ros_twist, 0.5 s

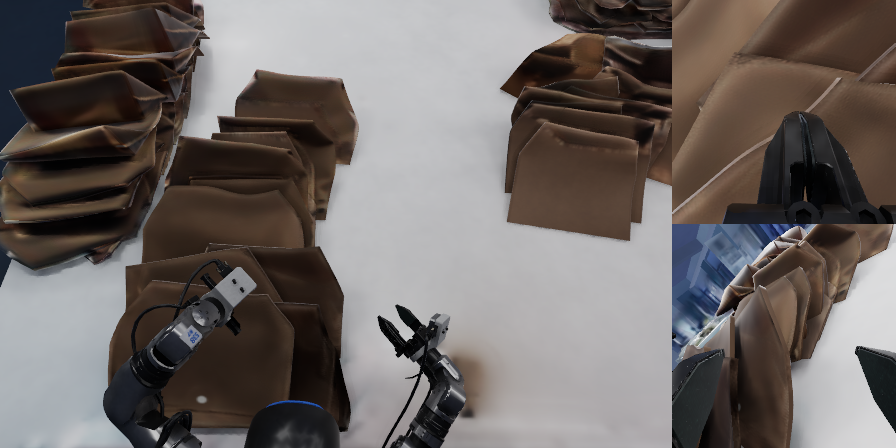R 320 -163 145, 76 64 5, 51 -56 -66, 82. L 335 154 226, 62 -23 -75, -64 -70 -31, 0. Camera 48 -31 1028, 49 -1 -87, 2 -100 2

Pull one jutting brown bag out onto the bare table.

right_twist: {linear: {x: 0.031, y: 0.031, z: -0.030}, angular: {x: 0.17, y: 0.12, z: 0.11}}
right_gripper: {position: 0.082}
left_twist: {linear: {x: 0.036, y: -0.032, z: -0.021}, angular: {x: 0.13, y: 0.19, z: -0.09}}
left_gripper: {position: 0.000}
